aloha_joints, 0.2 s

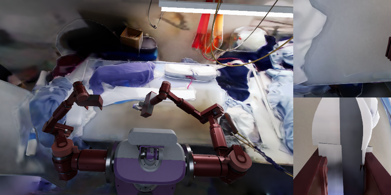R joints 162 -87 -143 -91 67 99 -4, 404 57 121, 14 41 -90, 98 -21 6, 16. L joints 38 56 -55 -116 -70 126 -60, 381 392 143, 2 -4 -100, 0 -100 4, 92. Camera -99 28 1179, 49 0 -87, 4 -100 3
[0.660, 0.981, -0.961, -2.019, -1.230, 2.207, -1.039, 1.00, 2.834, -1.512, -2.492, -1.594, 1.176, 1.727, -0.067, 0.17]

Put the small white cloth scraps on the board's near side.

[0.660, 0.981, -0.961, -2.019, -1.230, 2.207, -1.039, 1.00, 2.832, -1.488, -2.595, -1.735, 1.291, 1.739, -0.018, 0.01]
